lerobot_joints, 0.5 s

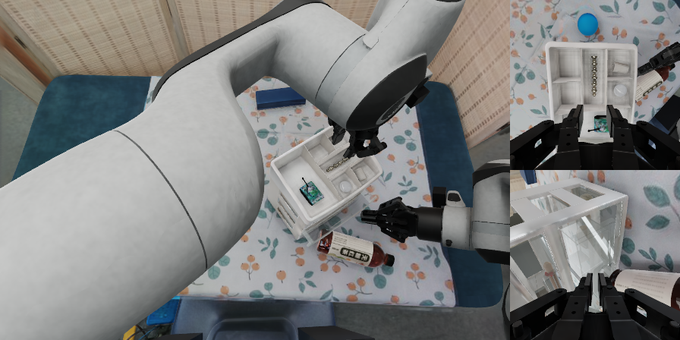R joints 2 8 -44 -151 62 107 -89, 347 -321 119, 30 80 -52, -56 -30 -77, 8. L joints -36 17 -12 -91 4 107 -34, 445 -221 320, -1 0 -100, -86 -50 0, 29. Camera 166 -37 845, 40 -1 -91, -4 -100 -1
{"right_j1.pos": 2.5, "right_j2.pos": 7.6, "right_j3.pos": -43.5, "right_j4.pos": -151.5, "right_j5.pos": 62.3, "right_j6.pos": 107.4, "right_j7.pos": -89.5, "right_grip.pos": 10, "left_j1.pos": -36.5, "left_j2.pos": 17.2, "left_j3.pos": -12.1, "left_j4.pos": -90.8, "left_j5.pos": 3.7, "left_j6.pos": 107.2, "left_j7.pos": -34.0, "left_grip.pos": 34}

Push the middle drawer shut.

{"right_j1.pos": 2.9, "right_j2.pos": 13.6, "right_j3.pos": -40.5, "right_j4.pos": -148.2, "right_j5.pos": 67.2, "right_j6.pos": 105.3, "right_j7.pos": -92.6, "right_grip.pos": 9, "left_j1.pos": -34.8, "left_j2.pos": 6.3, "left_j3.pos": -12.0, "left_j4.pos": -103.0, "left_j5.pos": 1.5, "left_j6.pos": 108.4, "left_j7.pos": -32.3, "left_grip.pos": 100}
